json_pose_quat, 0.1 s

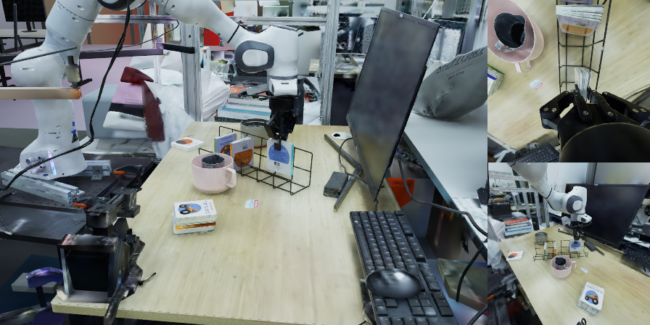R 689 65 120, 0 0 -100, 54 84 -1, 21. Camera 807 -1153 569, -17 91 -38, 98 18 0
{"arm": {"position": [0.689, 0.065, 0.120], "rotation": [0.001, -0.281, -0.960, 0.002], "gripper": 0.021}}

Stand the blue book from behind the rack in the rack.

{"arm": {"position": [0.686, 0.066, 0.100], "rotation": [0.002, -0.281, -0.960, 0.001], "gripper": 0.000}}
